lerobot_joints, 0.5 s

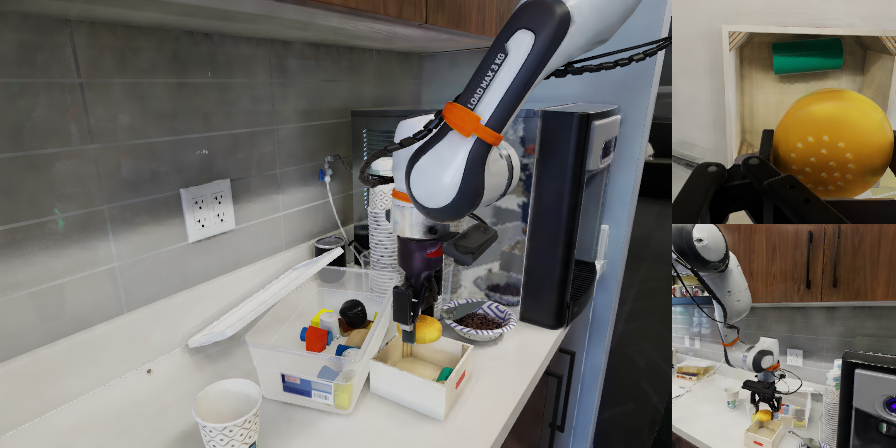R joints -20 9 19 -144 -2 151 -9, 457 8 109, -4 2 -100, -16 99 3, 72. Camera 113 550 488, 67 -69 -29, -72 -69 -3
{"j1.pos": -19.6, "j2.pos": 9.0, "j3.pos": 18.6, "j4.pos": -144.4, "j5.pos": -2.2, "j6.pos": 151.1, "j7.pos": -9.1, "grip.pos": 81}

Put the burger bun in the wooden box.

{"j1.pos": -18.3, "j2.pos": 12.1, "j3.pos": 16.6, "j4.pos": -143.9, "j5.pos": -7.3, "j6.pos": 155.8, "j7.pos": -4.5, "grip.pos": 36}
